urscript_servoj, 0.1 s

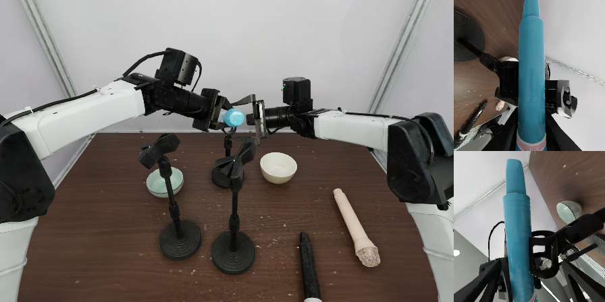R joints 25 134 110 8 -64 107, 474 -11 224, 0 99 -13, -51 -11 -85, 91. L joints -35 124 121 -31 25 -95, 455 -6 250, 36 -78 -51, 53 -28 80, 36. Camera -86 8 581, 77 -1 -63, -1 -100 0
servoj([0.4396, 2.3347, 1.9233, 0.1401, -1.1202, 1.8633]) # right
rq_move(5) # right
servoj([-0.6099, 2.1706, 2.1126, -0.5363, 0.4436, -1.6560]) # left
rq_move(156) # left

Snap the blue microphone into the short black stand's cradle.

servoj([0.4479, 2.3629, 1.9483, 0.1717, -1.1199, 1.8724]) # right
rq_move(2) # right
servoj([-0.6099, 2.1706, 2.1125, -0.5363, 0.4428, -1.6551]) # left
rq_move(255) # left
